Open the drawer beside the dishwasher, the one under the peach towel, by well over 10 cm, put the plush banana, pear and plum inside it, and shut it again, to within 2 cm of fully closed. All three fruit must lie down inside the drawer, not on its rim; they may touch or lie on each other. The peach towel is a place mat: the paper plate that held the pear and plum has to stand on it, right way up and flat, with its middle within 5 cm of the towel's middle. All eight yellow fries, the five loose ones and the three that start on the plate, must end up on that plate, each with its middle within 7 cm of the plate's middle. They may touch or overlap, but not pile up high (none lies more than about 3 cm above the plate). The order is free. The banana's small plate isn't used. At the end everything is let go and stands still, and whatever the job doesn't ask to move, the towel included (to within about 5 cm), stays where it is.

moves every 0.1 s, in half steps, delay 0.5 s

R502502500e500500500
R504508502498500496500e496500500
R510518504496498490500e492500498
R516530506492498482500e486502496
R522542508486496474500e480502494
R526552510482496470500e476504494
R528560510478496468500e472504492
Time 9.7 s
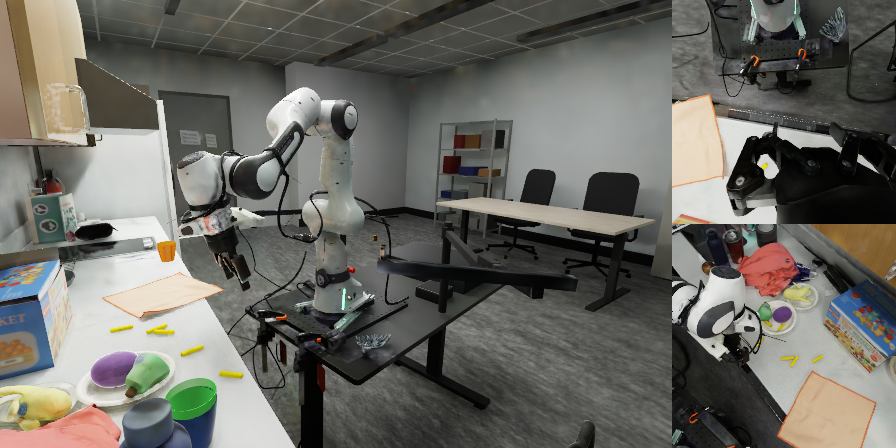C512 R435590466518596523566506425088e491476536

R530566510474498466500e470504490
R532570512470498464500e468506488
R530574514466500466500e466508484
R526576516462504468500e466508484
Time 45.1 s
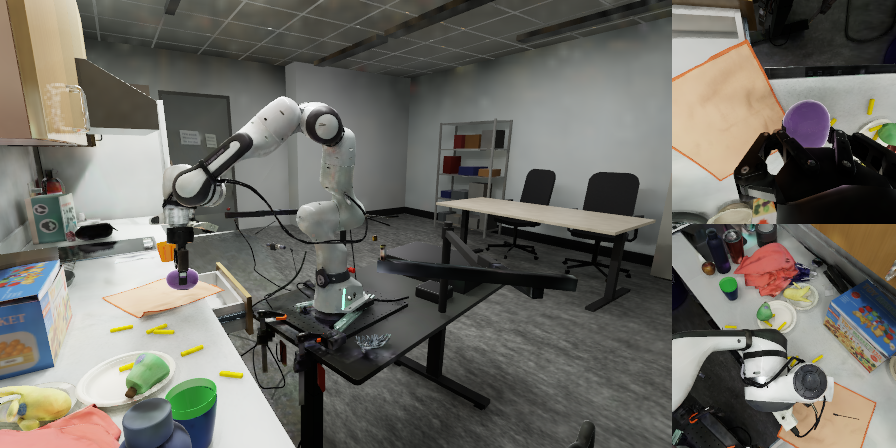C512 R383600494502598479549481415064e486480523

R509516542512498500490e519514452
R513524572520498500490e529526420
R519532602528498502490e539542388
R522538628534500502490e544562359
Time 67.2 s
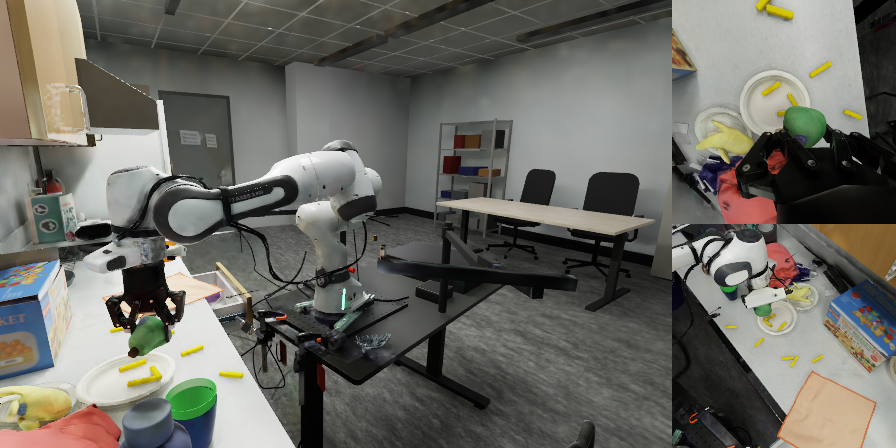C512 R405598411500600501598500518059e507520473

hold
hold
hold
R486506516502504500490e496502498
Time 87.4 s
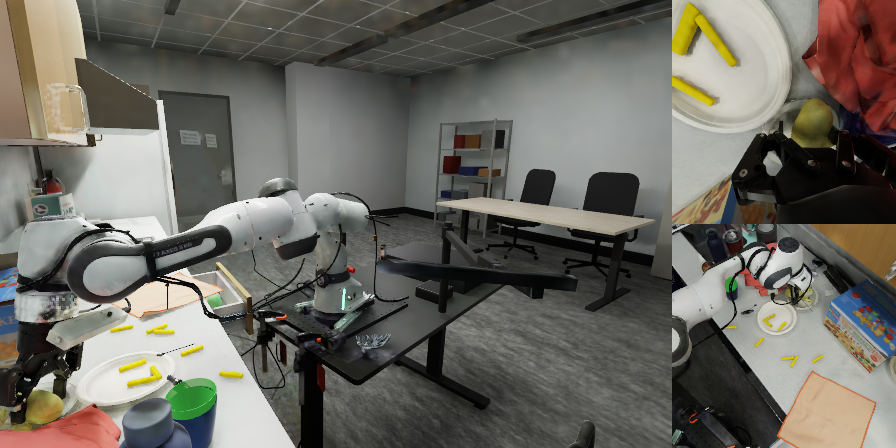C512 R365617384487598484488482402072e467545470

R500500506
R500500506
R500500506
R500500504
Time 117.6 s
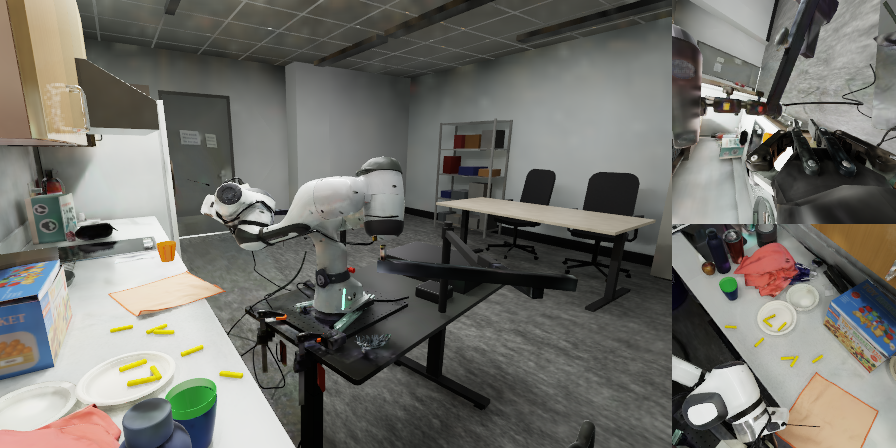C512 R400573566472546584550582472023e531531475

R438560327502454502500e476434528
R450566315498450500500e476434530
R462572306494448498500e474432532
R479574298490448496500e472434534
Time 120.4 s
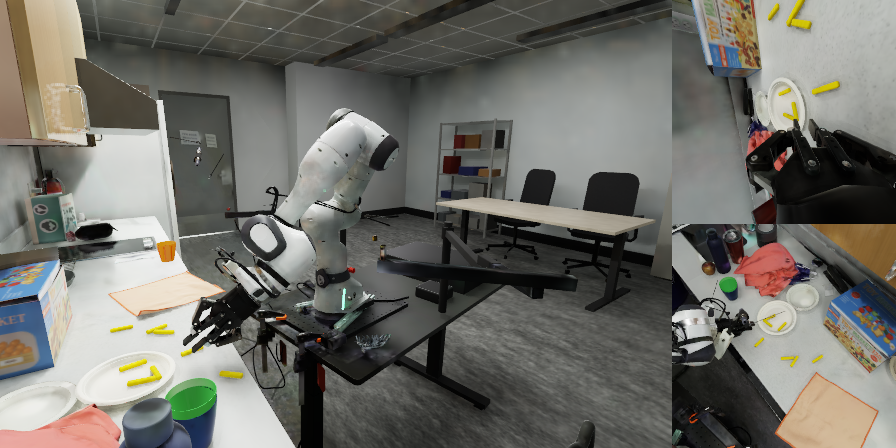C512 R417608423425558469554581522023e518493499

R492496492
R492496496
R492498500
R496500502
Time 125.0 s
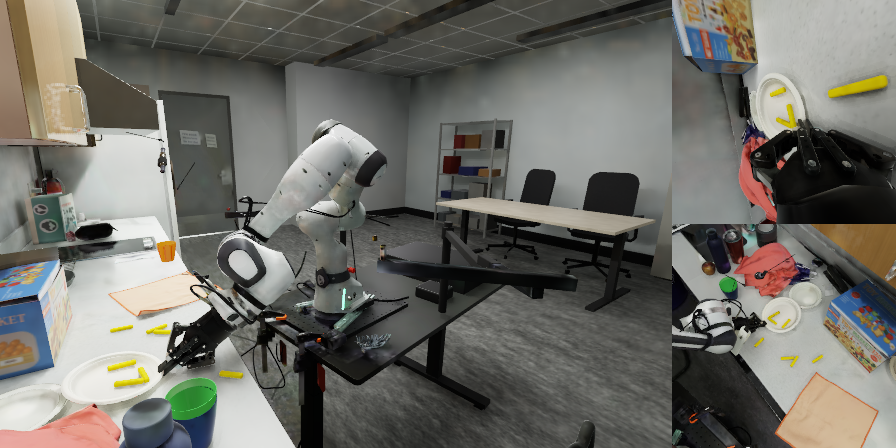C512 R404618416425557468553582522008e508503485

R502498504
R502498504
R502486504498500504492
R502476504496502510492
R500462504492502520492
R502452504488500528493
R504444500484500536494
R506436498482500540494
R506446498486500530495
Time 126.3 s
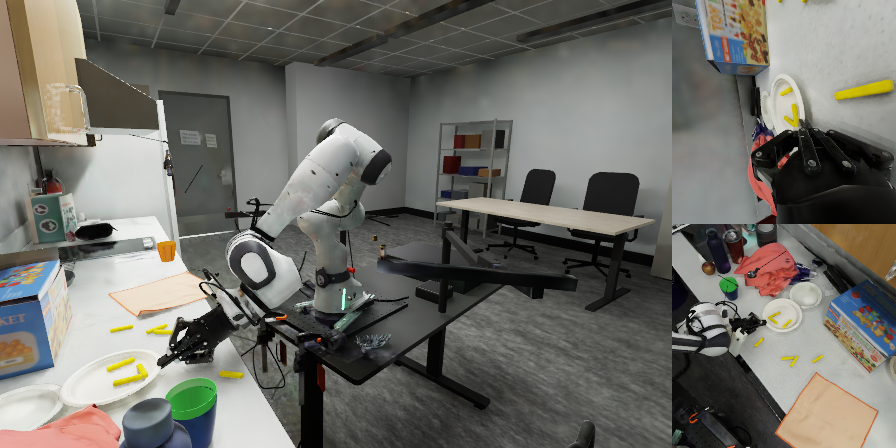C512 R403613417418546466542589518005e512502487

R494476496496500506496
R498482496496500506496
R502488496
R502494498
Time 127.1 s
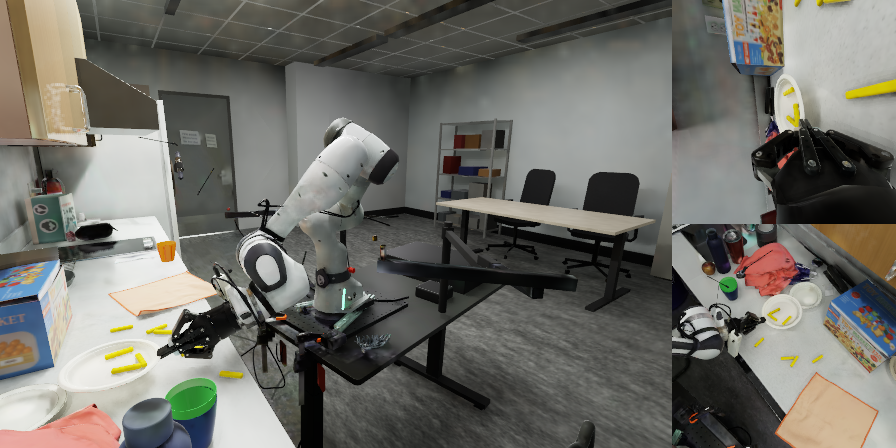C512 R404608416413534464532594514004e517502489

hold
hold
R500500502
R498498502
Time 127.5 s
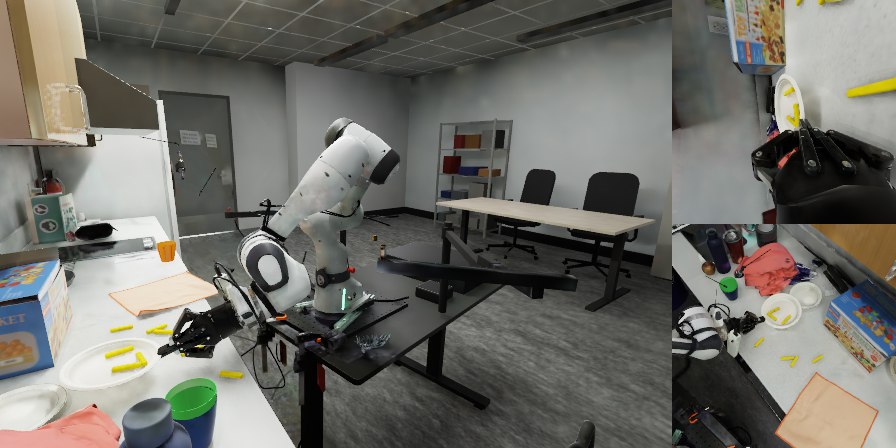C512 R404607417413534463531594513004e518501489

R488466534494504514496
R477434564490508530496
R475432586490512532496
R483442594492516526496
R483456592492518518496
R479470594494522510496
R475480596496526504496
R473488596498528500496
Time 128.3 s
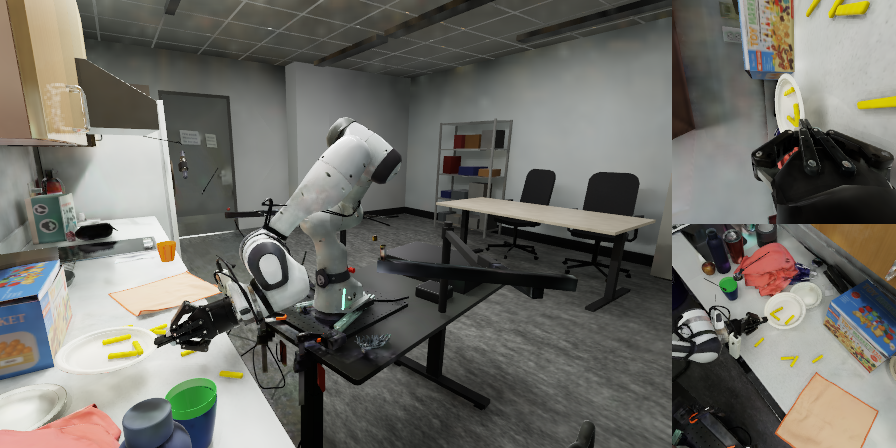C512 R400600423409522466521597509004e520501491

R473492596498530500496
R473494594500530500496
R473496594502530500496
R473496592502530498496
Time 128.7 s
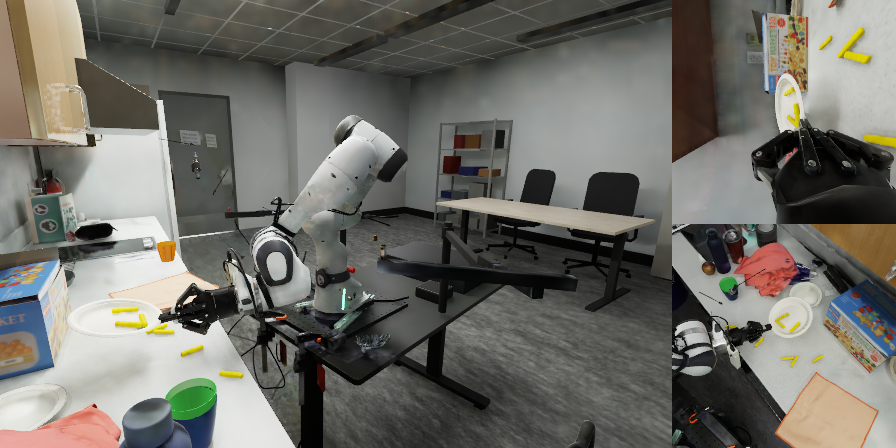C512 R397596435405514472513599505004e524500493

R471494594502530498496
R469494592502530498496
R467496594502530498496
R465498594502532496496
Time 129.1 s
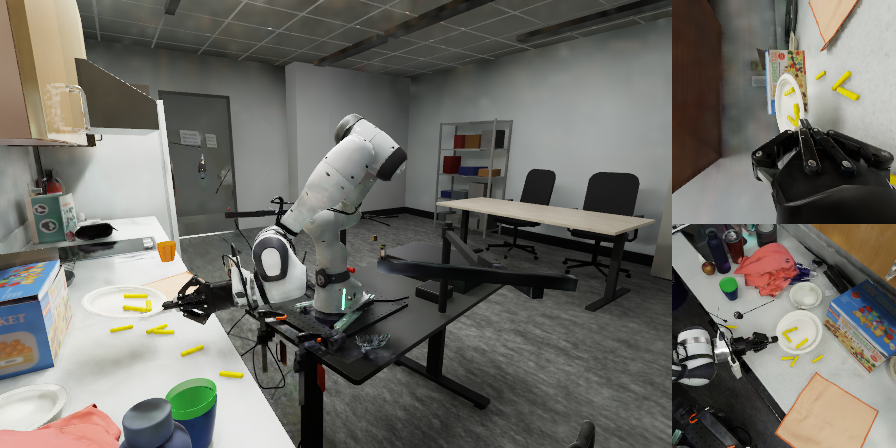C512 R392595452402513488513599501004e523499494

R465498594502532496496
R463498594502532496496
R463496592502532498496
R463498592500532498496
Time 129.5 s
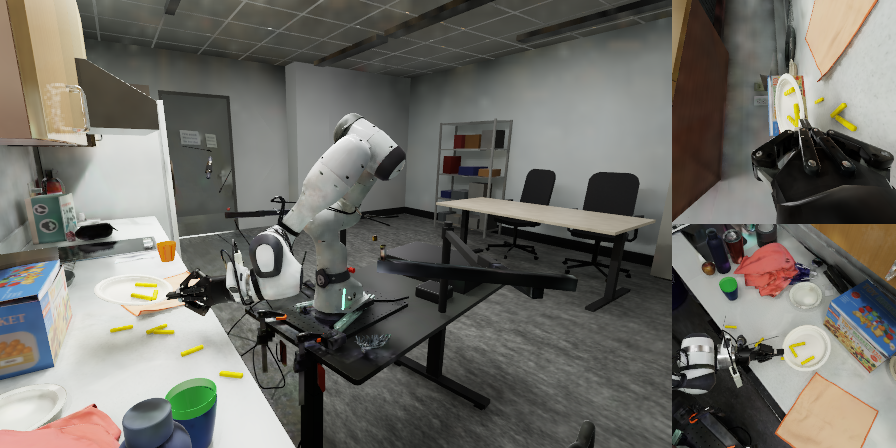C512 R388594466401512501512599499004e522499494

R463498592500530498496
R463496592500530498496
R463496592500530498496
R463496592502532498496
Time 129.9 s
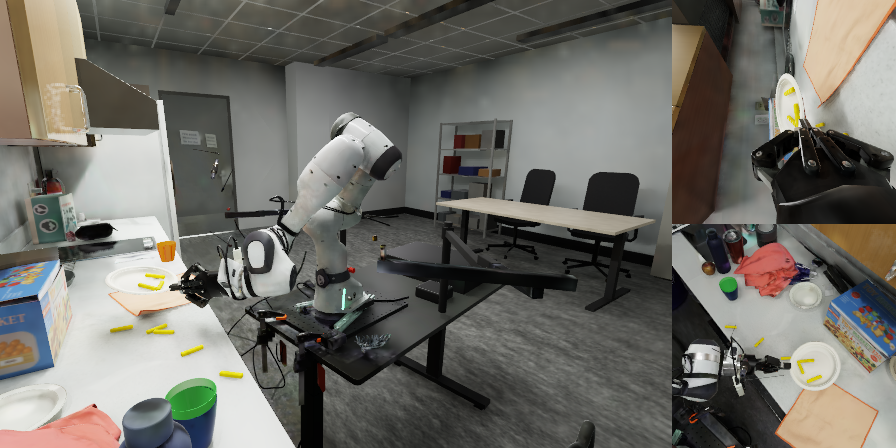C512 R383594480402513516512599498004e519498493

R463496592502532498496
R463496590502530498496
R465520578498526492496
R467540566494524488496
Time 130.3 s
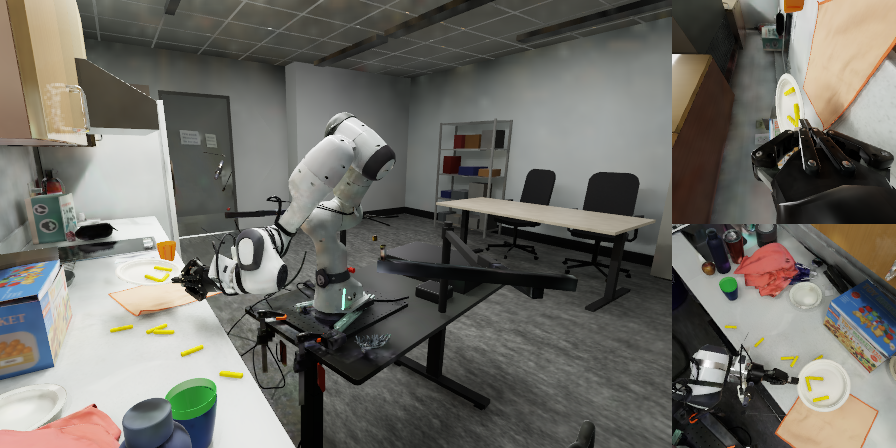C512 R379595493405513528512599496004e515498492

R469554548492520484496
R476562520490512480496
R480562500488506478496
R484556486488502478496
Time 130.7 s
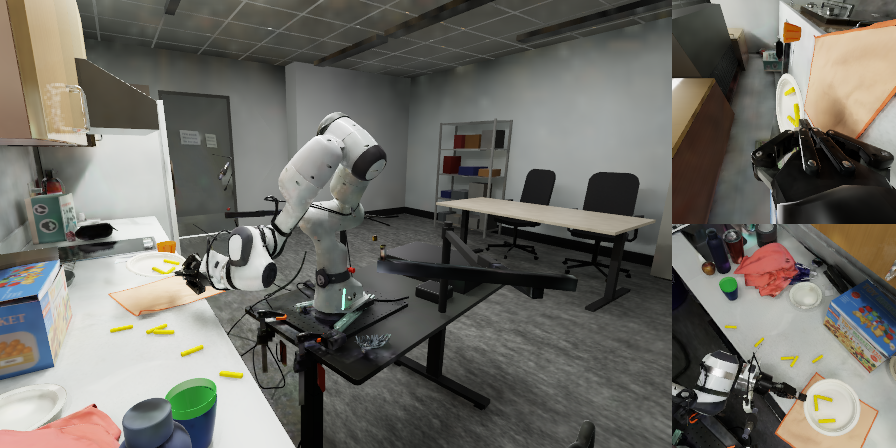C512 R375595508410514542512599494004e509498490

R486542482490500482496
R488536482488500478496
R490532482486500474496
R490530482484500472496
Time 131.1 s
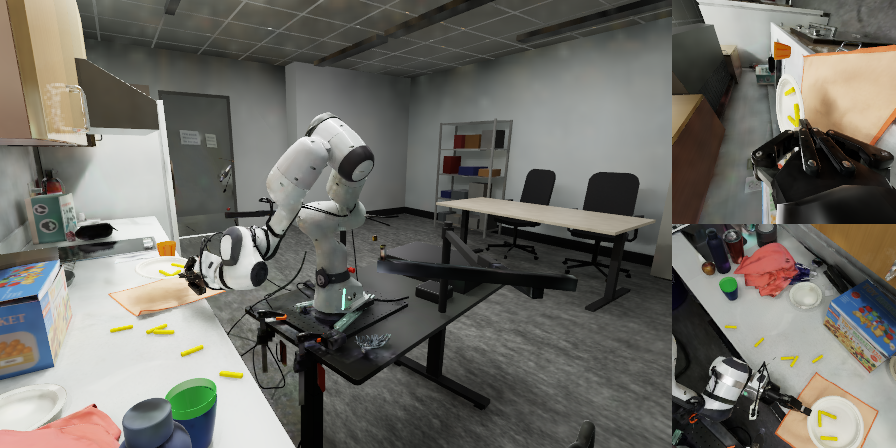C512 R373602518416521550518598489004e502499488

R490524484484500474496
R490520484482500470496
R492518484478500466496
R490516484480500470496
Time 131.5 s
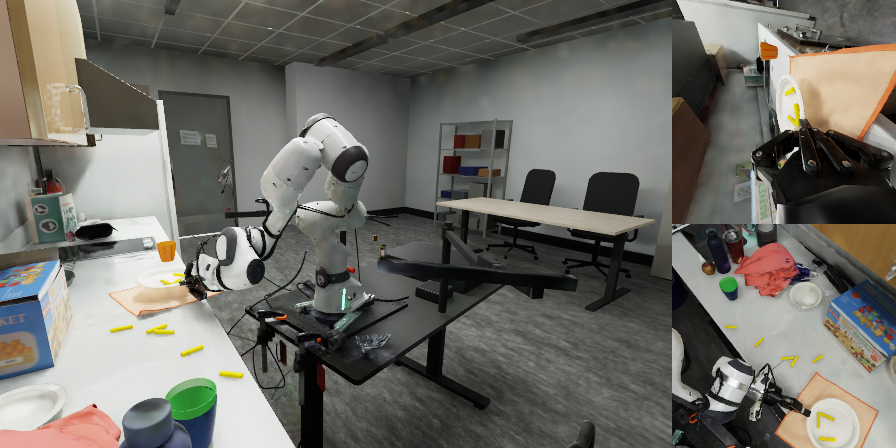C512 R373609517419532549527595483004e498498488

R494518484480500472496
R498516484484500478518
R498514484488500484518
R498510484492500488517
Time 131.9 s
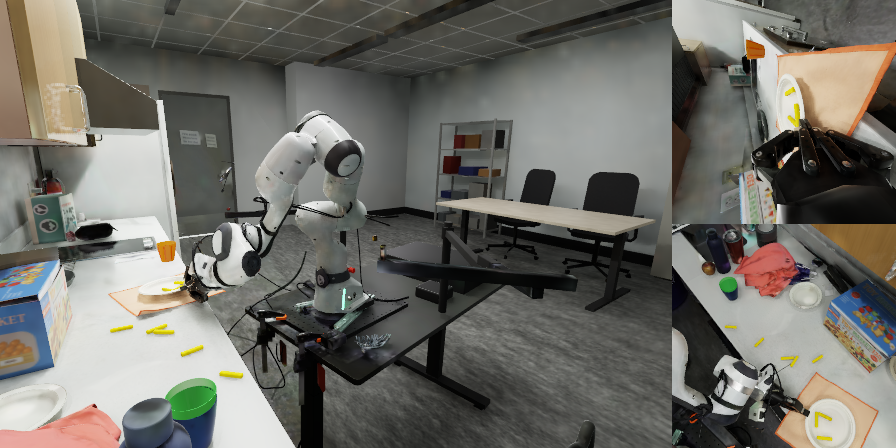C512 R373612517423543547538590478004e494495492

R496504486494500492508
R494504488496498494500
R492500490
R492498494
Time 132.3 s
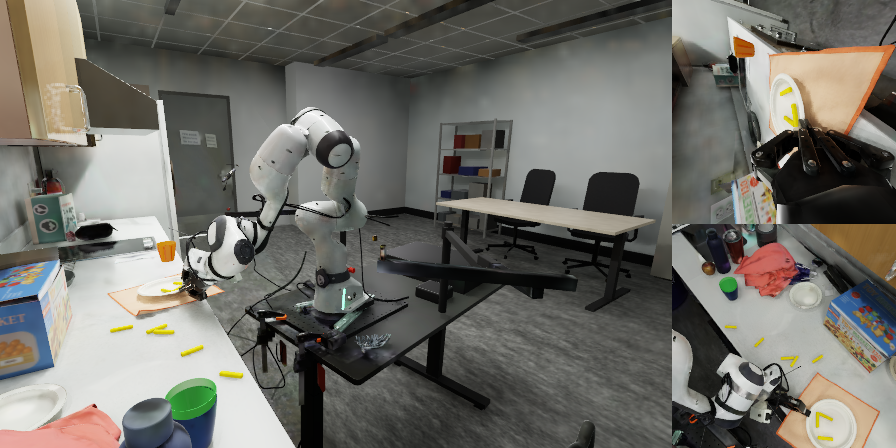C512 R373614516428553544545585473014e490492497

R492498494
R496498496
hold
hold
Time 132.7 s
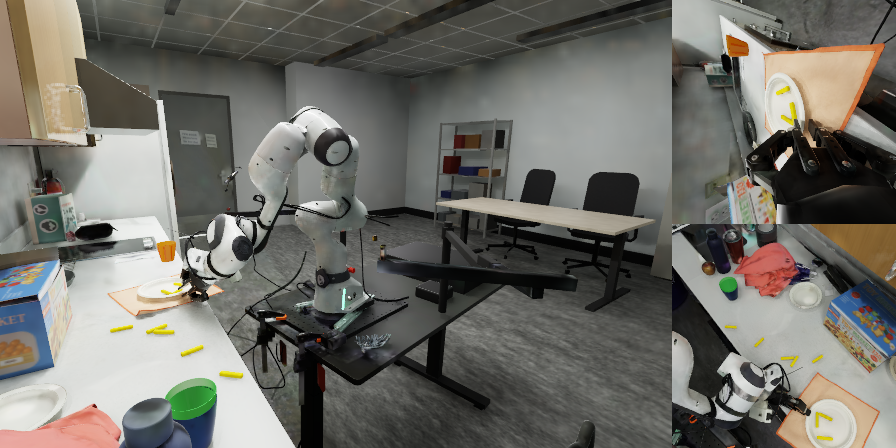C512 R373615515429556543548583471022e489491499

hold
hold
hold
hold
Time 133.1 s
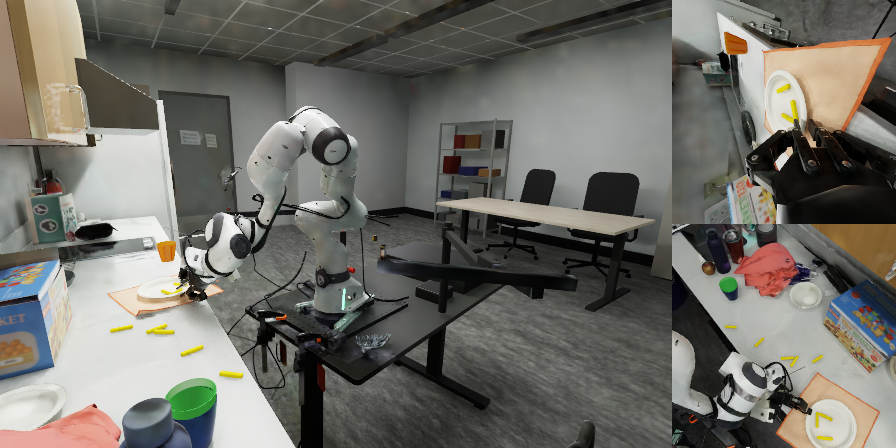C512 R372614515429556543548583471022e488490499

R502500500
hold
R518498490498502496500
R534496480494502492500
R546484475490500484500
R556470475486502478500
R554460477482504472500
R552476483482504470500
R556484477477504460500
R545496455475504456500
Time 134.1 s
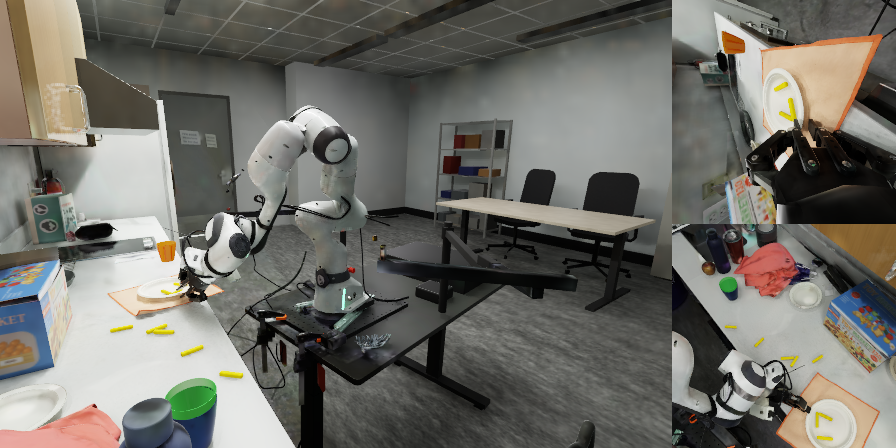C512 R374614512430559542550581469022e489488503

R527492428475502456500
R507494404473500460500
R493496396472502462500
R485500394473502460506
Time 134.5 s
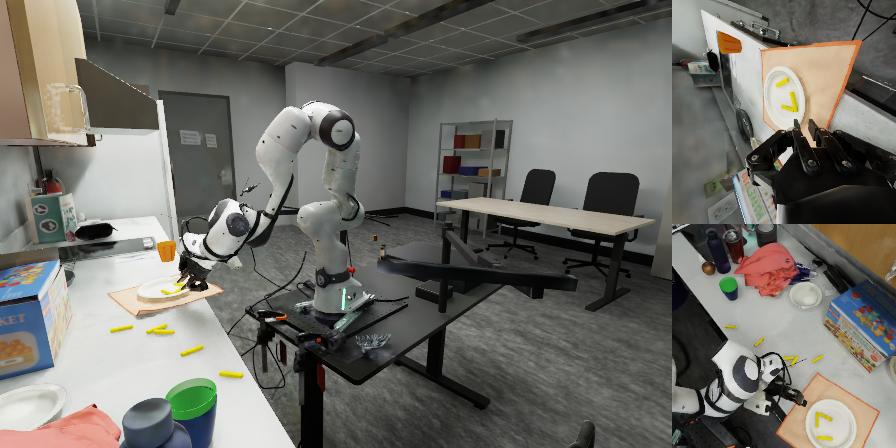C512 R378606508436567538556574463022e492481516

R481502392471504458506
R479504390471504456505
R479506390471504458500
R483506414476504468500
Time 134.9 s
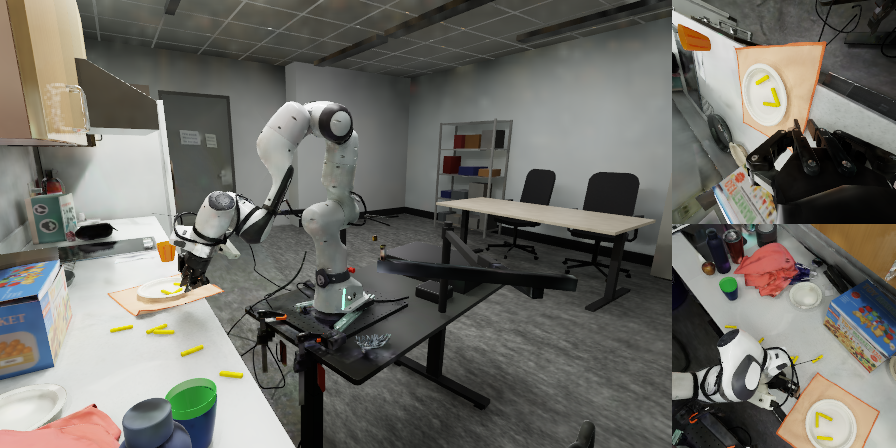C512 R382606499453583530569555453022e489478527

R485506422478504470500
R487504430482504474500
R487500432484502476500
R487498440488502482500
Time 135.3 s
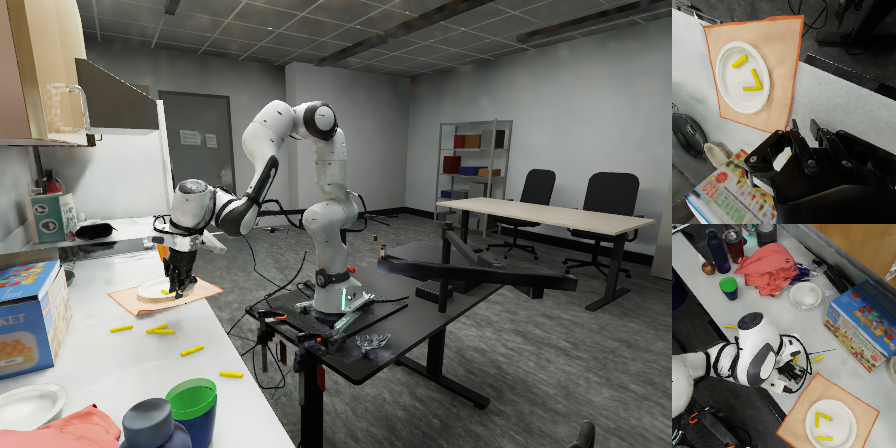C512 R381605486470594519576535446029e476479536

R487496448490502484500
R487496456492502488500
R488496462494502490500
R488494466494502492500
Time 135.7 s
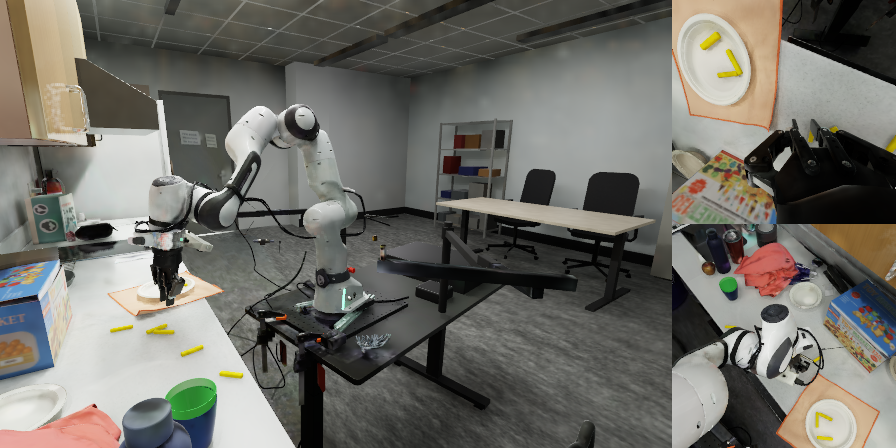C512 R380606476485598509579517441029e462484544

R488494468496502492500
R488494470496502492500
R488492472498500492500
R490494478
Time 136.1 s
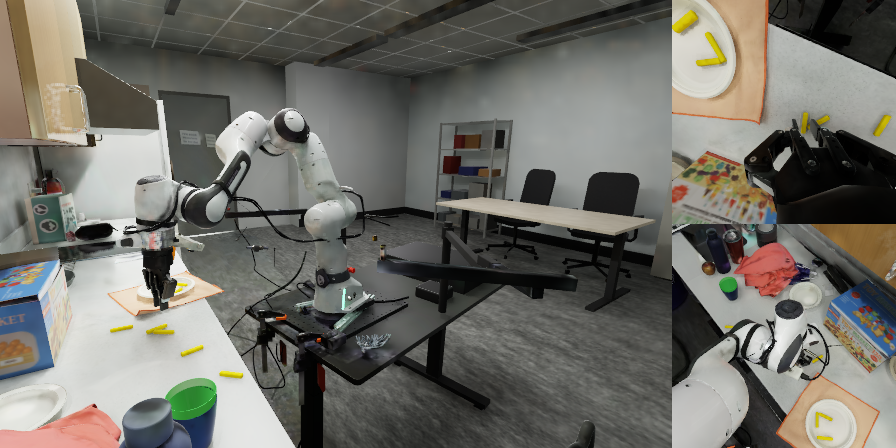C512 R379607469494600503580507440029e454488547

R490494482
R490494488
R492492490
R492490492
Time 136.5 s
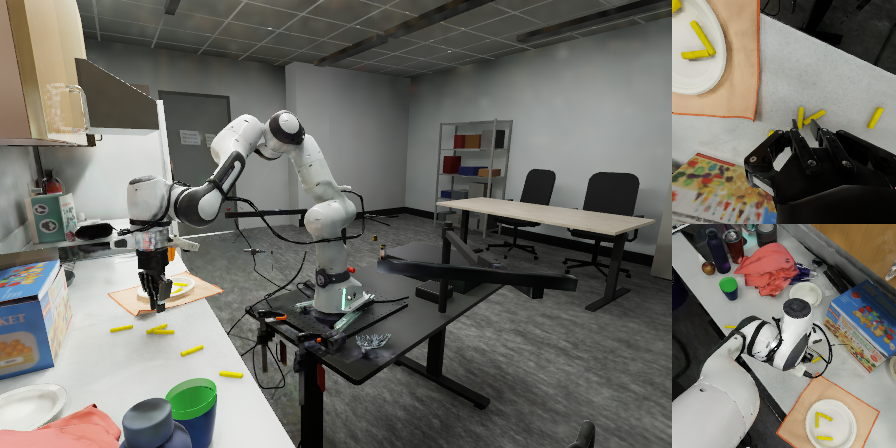C512 R379607466499600500579501439029e450490548

R492490494
R492492494
R494494496
R496496500
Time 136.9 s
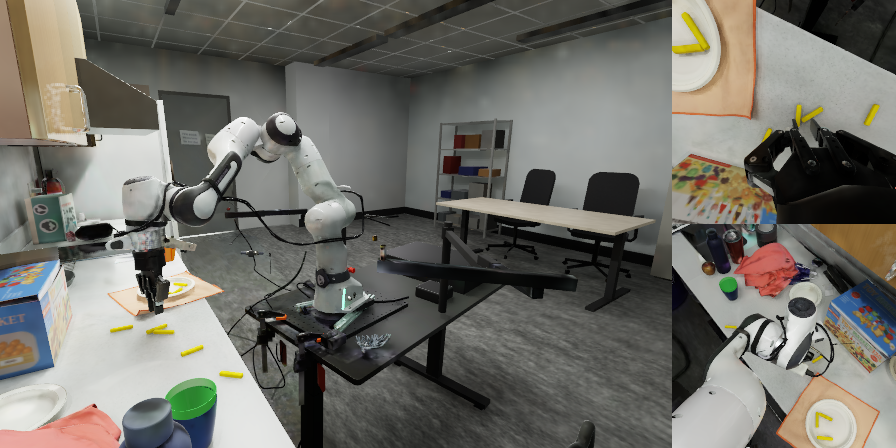C512 R378607464501600498580498440029e448492548

R498498504
R500498506
R500498504
R502498504
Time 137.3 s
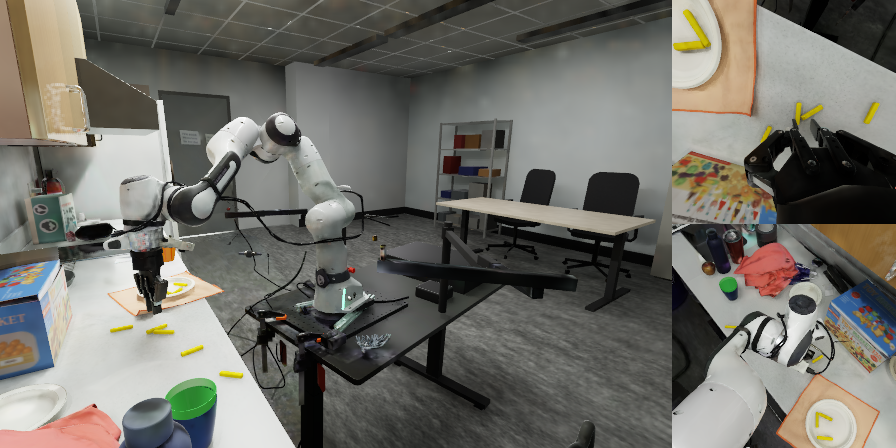C512 R378607463501600499580499440029e448492548

R502498504
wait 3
R504502502
R504502502
R504502502
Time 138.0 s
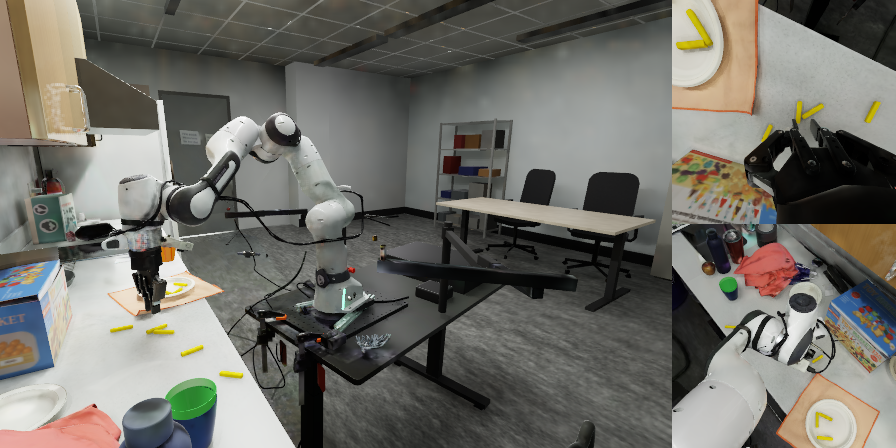C512 R377606463500600500580499440029e448492547

hold
hold
hold
hold
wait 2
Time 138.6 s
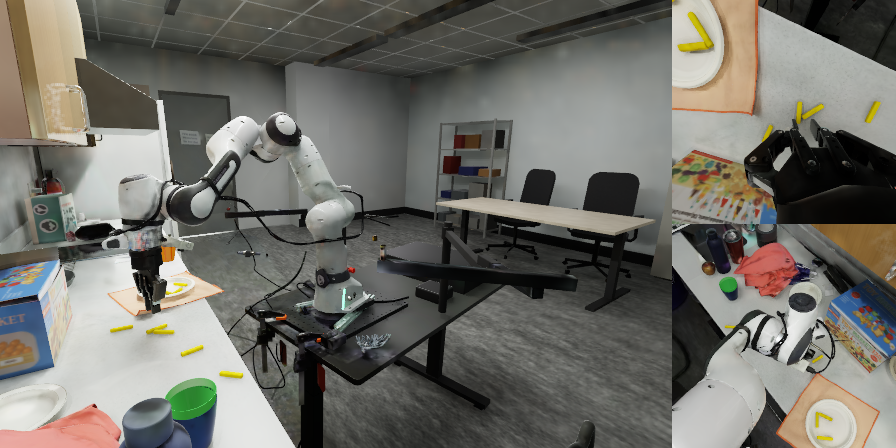C512 R377606464500600500580500439029e448492547

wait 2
R504522502
R508540508
R510552510
R506554512
R500550508
R496544502
R492538498
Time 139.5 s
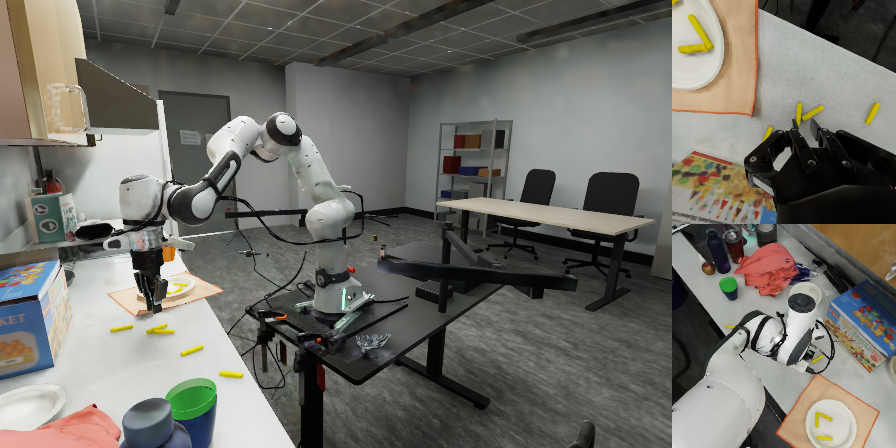C512 R378607464501600500580500439029e448492547

R490536494
R490536492
R490536490
R490536490
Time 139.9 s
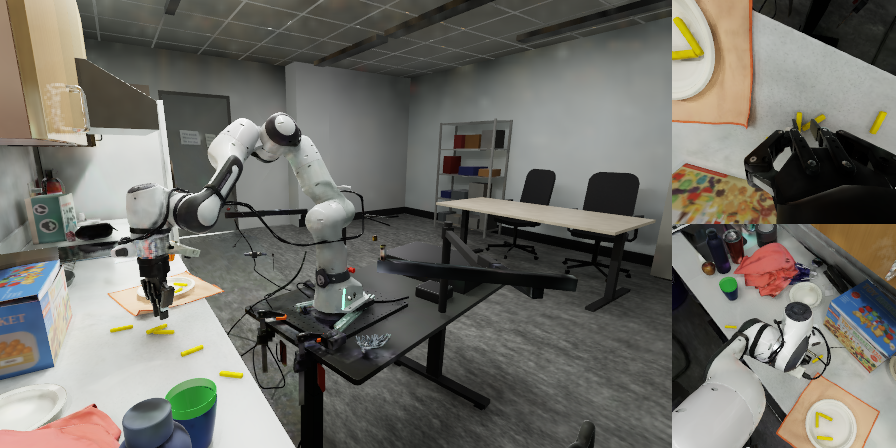C512 R381613467501600500579499439029e448492548

R490530488
R490524488
R490520488
R488516490
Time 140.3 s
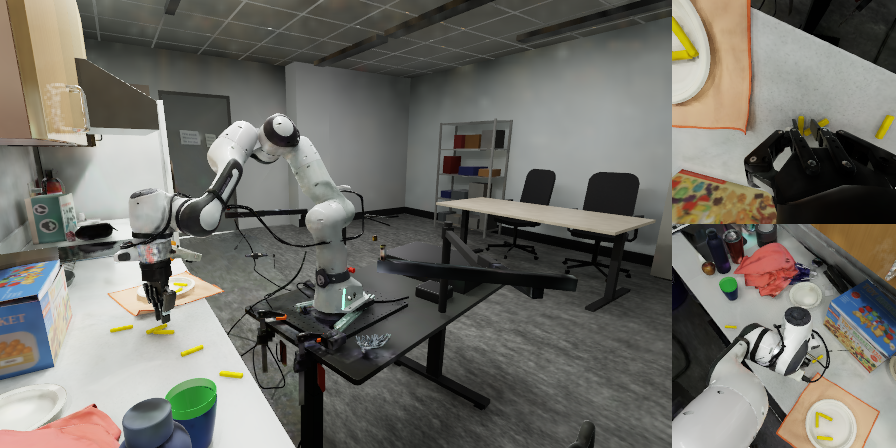C512 R381616467501600500579499439029e446493548

R488516490
R490514490
R492510492
R492502494
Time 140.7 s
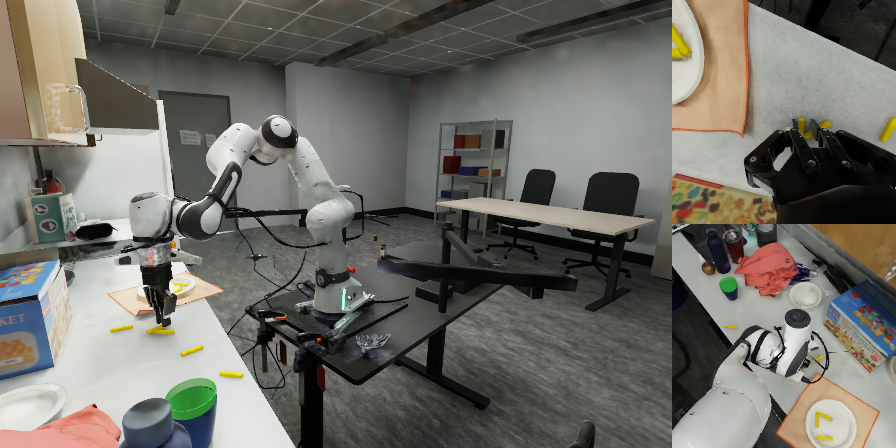C512 R381618467502600500579499439029e445494548

R492498496
R494496498
R498496500
hold
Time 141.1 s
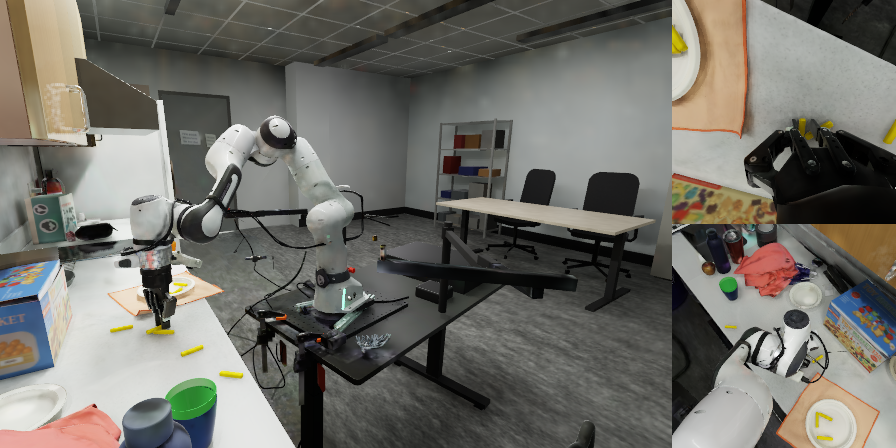C512 R381620467500600500580500439029e444495548

R502498504
R502500504
R502500504
R502500504
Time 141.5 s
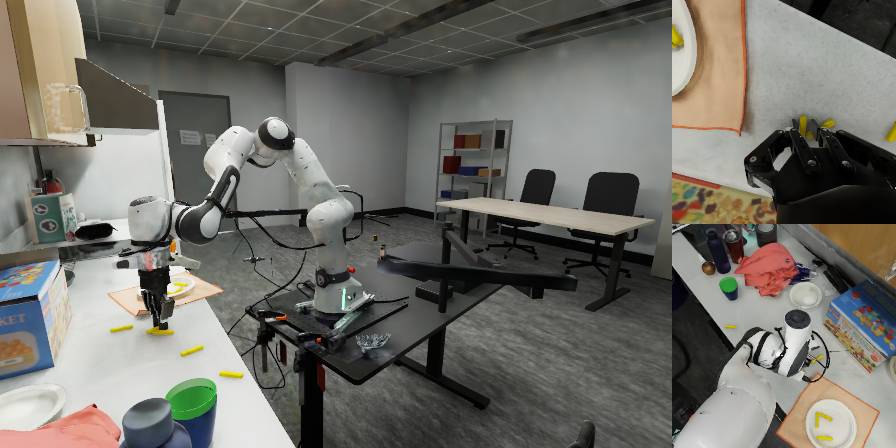C512 R379620466500600499579499439029e443496548

R502500504
R502500504
R502498504
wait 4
R500498500500500500471
R500498500500500500471
